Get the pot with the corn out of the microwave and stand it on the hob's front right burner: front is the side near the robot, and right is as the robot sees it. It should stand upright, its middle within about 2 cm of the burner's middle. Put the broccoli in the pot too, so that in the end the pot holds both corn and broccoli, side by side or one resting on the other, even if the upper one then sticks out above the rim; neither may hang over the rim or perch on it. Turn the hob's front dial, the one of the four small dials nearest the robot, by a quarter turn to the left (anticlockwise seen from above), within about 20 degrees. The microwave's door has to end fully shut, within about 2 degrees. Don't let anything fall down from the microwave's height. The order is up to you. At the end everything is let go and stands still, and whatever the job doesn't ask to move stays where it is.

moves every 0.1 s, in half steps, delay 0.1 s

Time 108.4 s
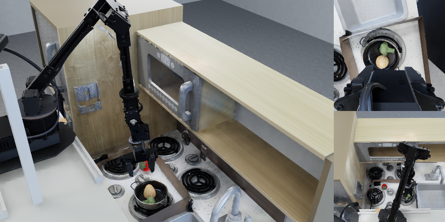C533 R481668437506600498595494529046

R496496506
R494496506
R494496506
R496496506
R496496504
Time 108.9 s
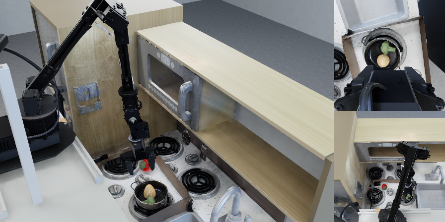C533 R481667438507600498595494530046

R496498502
hold
hold
hold
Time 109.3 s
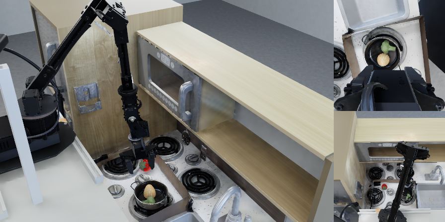C533 R481667438507600498595494531046

hold
hold
hold
hold
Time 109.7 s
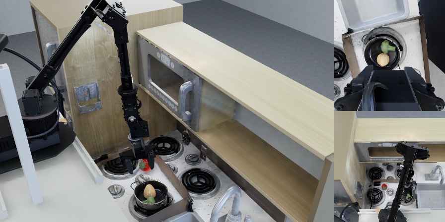C533 R481667438507600498595494531046

hold
hold
hold
hold
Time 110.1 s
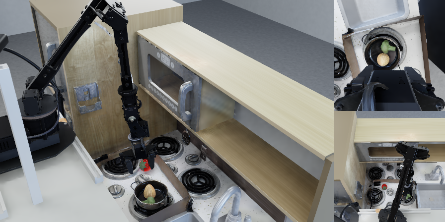C533 R481667438507600498595494531046

hold
hold
hold
hold
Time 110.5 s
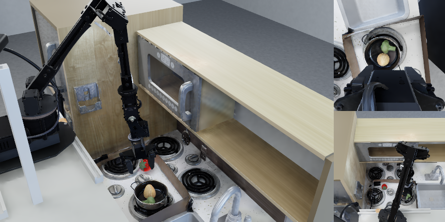C533 R481667438507600498595494531046

done
